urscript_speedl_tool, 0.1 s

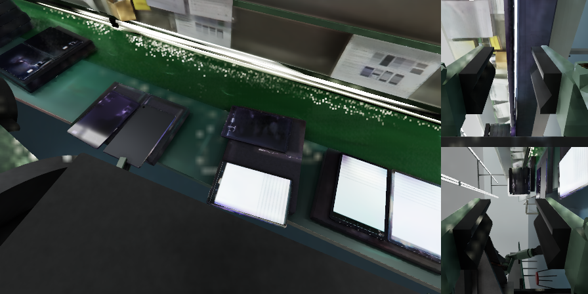R 400 468 -56, -75 0 66, 0 100 0, 33. L -344 674 325, 12 -2 99, 0 100 1, 28. Base. Head 23 60. Camera 710, -1 86 50, 100 1 0

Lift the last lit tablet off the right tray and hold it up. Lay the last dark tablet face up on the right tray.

speedl(in_tool([0.000, 0.000, 0.000, 0.00, 0.00, 0.00]), a=5) # right
rq_move(140) # right
speedl(in_tool([-0.012, -0.006, -0.049, 0.00, 0.00, 0.00]), a=5) # left
rq_move(157) # left
set_base([0.000, 0.000, 0.00])
set_head([0.00, 0.00])
